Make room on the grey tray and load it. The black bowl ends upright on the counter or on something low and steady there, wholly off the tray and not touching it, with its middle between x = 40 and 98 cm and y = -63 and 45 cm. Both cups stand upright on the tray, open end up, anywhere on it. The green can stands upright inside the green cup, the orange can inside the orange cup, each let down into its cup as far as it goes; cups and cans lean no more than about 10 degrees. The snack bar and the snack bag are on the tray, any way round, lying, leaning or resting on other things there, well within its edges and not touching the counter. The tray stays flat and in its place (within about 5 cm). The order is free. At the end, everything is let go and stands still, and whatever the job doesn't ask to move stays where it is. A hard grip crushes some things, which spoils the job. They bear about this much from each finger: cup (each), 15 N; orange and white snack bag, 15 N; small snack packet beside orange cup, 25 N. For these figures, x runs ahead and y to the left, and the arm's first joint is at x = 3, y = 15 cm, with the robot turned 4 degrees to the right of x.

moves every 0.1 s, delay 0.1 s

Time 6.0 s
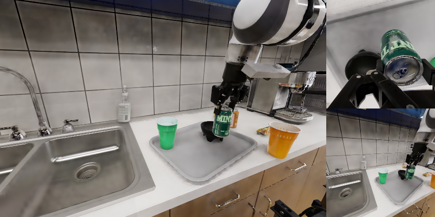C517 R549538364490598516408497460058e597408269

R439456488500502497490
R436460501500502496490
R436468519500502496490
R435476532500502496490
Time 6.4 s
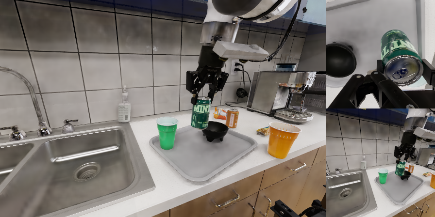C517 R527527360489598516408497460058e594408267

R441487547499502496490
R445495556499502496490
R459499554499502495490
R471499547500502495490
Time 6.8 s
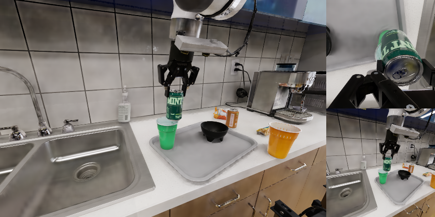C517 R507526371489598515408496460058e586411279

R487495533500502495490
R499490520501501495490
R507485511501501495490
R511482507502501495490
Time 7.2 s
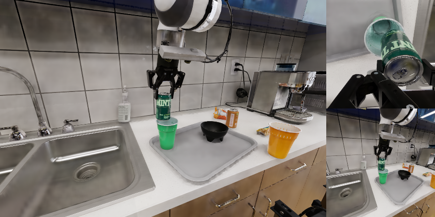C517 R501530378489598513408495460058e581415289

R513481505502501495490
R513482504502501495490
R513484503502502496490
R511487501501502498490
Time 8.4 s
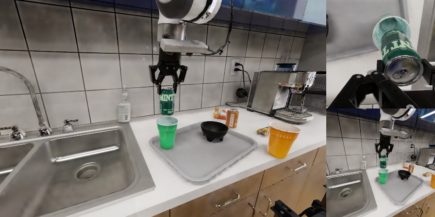C517 R504525379494599514407500462058e582414288

R498499501
R498499501
R498499501
R498500501
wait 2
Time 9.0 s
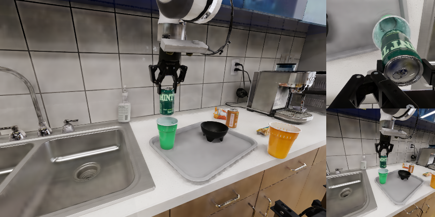C517 R504525379493599515408499462058e582414288

hold
hold
hold
R499511500
R499522500501499500490
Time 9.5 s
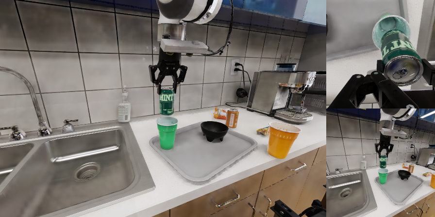C517 R504525379493599515408499462058e582414288

R499536501
R498548502
R497554504
R495556504
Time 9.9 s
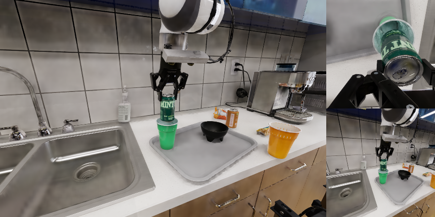C517 R505535378492598516408499461058e580416291

R494551504
R494545504
R494536504
R495529504
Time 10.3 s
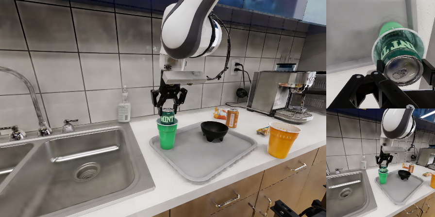C517 R505549378492598516408499461058e577420297

R495518504
R496511504
R496506504
R496504504
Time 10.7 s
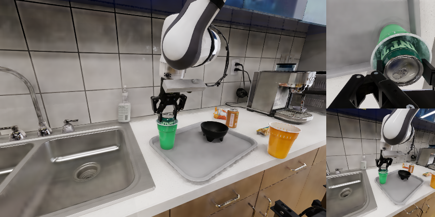C517 R505552378492598516408499461058e575421299

R496504504501501499514
R496504504501501499506
R495504503500500499506
R496504503
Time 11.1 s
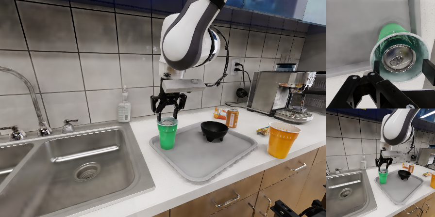C517 R504552379492598517408500461063e575421299

R498505502
R500506501
R501504500
R501502499
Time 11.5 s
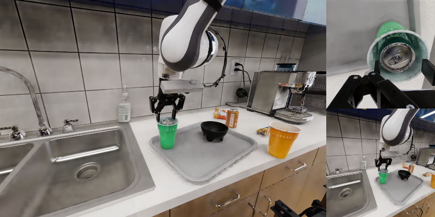C517 R503553380492598517408500461064e575422300

hold
R502499498
R502500498
R501500498
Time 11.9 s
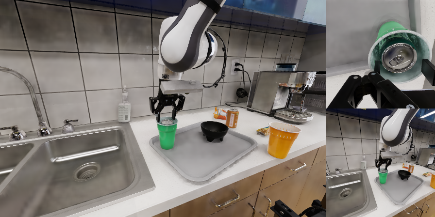C517 R503553380493598516408500461064e574422300

R501500498
hold
hold
hold
hold
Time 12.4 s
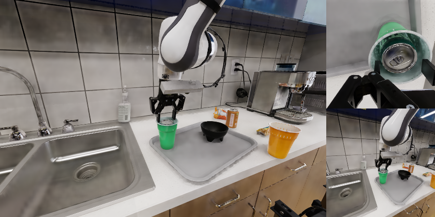C517 R504554380493599516408500461064e574422300

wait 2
R500487499
R500475499
R506460500500503501500
R512449499500507502500
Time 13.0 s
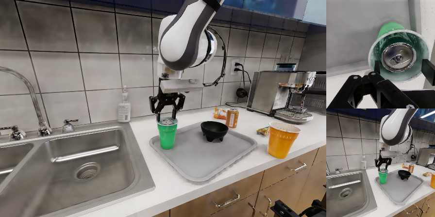C517 R504551380494598516408501461064e576421299

R532459499498517505500
R549474498497527507500
R569495496496536509500
R582508495495542510500
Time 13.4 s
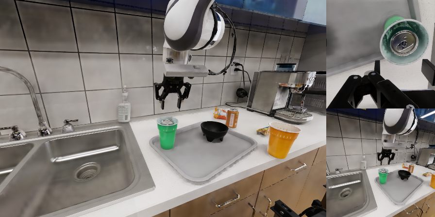C517 R514541382494599516402497481064e581417293

R586514496496545511479
R586514497497547512479
R584513497498548512482
R583511497499548512491
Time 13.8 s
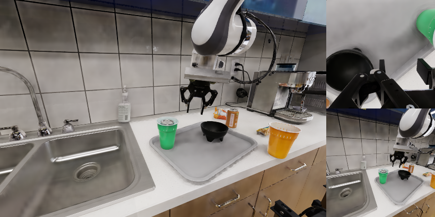C517 R539547383492599513404489527042e587414291

R580510497499548512500
R578510498499547512500
R564507498500539510500
R551504499501531508500
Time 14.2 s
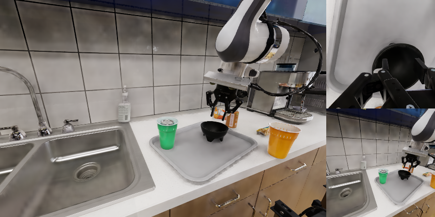C517 R563553383489598513427483567042e592413290

R530499498502520505500
R515496498503512503500
R506494498503507502500
R504494498503505502500
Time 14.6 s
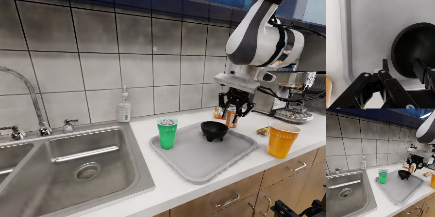C517 R569554383488598514438482576042e593413290

R503494498503504502500
R503494498503503502500
R503495498503502501500
R502496498
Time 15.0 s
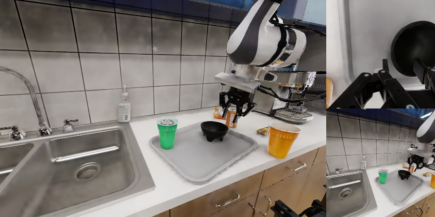C517 R570553383488598516440479578042e594413289

R502498498
R501499499
hold
hold
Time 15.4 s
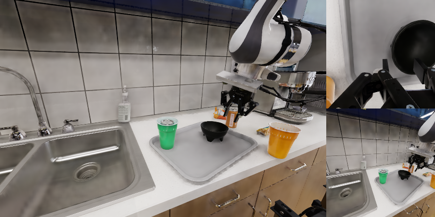C517 R570552382487598518441478578042e594412287

R500501502
R500501502
R500501502
R500501502
R500501502
R500501502
R498514505
R496527508499500500500
R494544511
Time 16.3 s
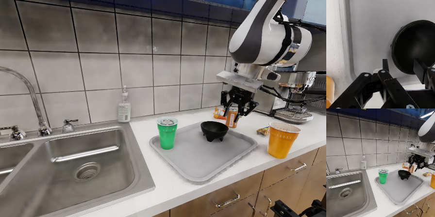C517 R570553382487598518440478577042e593413290

R491556514
R491554514
R492548514
R495532512
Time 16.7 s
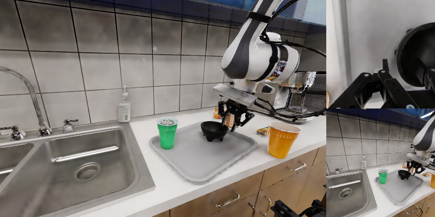C517 R569567383488598517440479577042e590417299

R496518511
R497507509499500501460
R497502507499500501460
R497501505499500501461
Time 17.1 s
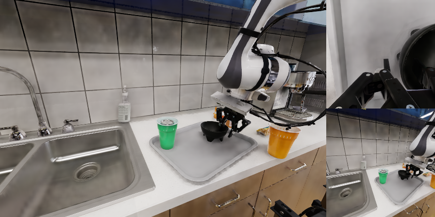C517 R569571385488598517440479577029e589421305

R497502503499500501471
R497503501499500501481
R498503500499500501490
R499504499498500501494
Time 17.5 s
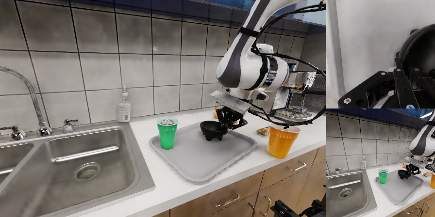C517 R568570386487598518440478577006e589421305

R500504499498500500494
R500491498498500500494
R500478498
R500467498
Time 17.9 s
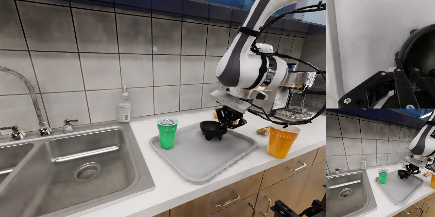C517 R568570387487598516441479578006e590420304

R501456497
R501460496
R501468495
R502478494
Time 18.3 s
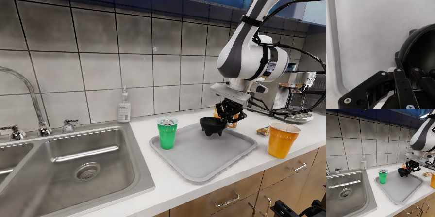C517 R567562388486598515440479577006e590418300

R503486492
R504489492
R503490492
R502491494
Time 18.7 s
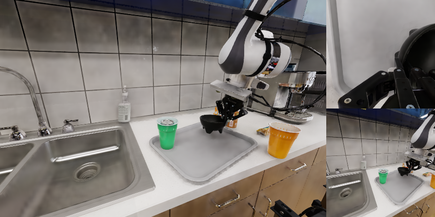C517 R568560387487598515440480578006e591417297

R501494496
R501497499
hold
R500502502
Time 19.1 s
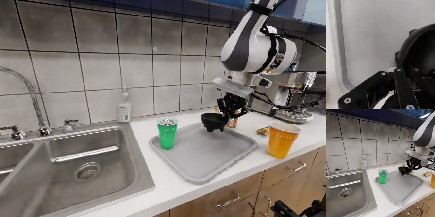C517 R568558385487598516441480578006e591415295

R500502502
R500502502
R500502502
R500502502
R500502502
R500502502
R500502502
R495502512
R490503523
R480503544
R472504562
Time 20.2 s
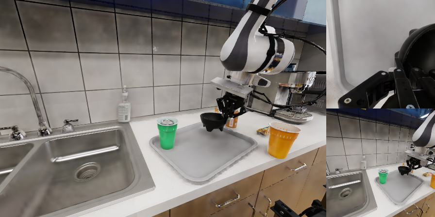C517 R566558389487598516440480577006e590417298

R466505577
R462508585
R461510589
R460512590501500500494
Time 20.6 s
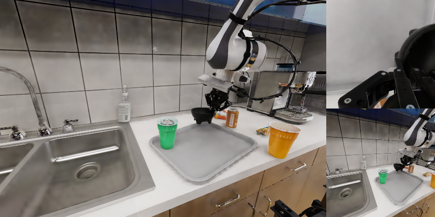C517 R557557409487598516440479577006e586424308

R460513591
R460513590
R464518580
R468522571
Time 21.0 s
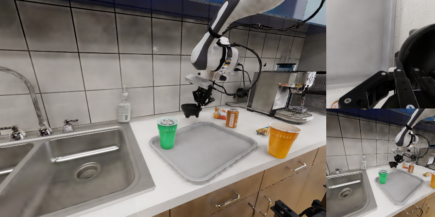C517 R547558432487598517440479577006e580437321

R478533549
R485542532
R491540519
R493534512
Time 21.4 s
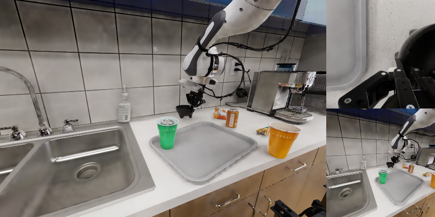C517 R543567442487598516440480577006e577449329

R494519511
R494509510
R495508507
R496509505
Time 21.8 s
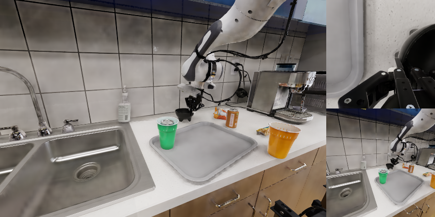C517 R542570443488598516439480577006e576453331

R496509504501501500534
R496508504501501500534
R497508504501501500532
R497505504501501500523
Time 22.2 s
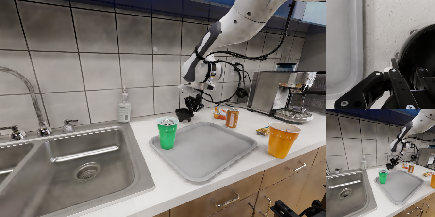C517 R542572444488598516440480577026e576455331

R498500504501501501514
R499497503501501501505
R499496501
R500497500
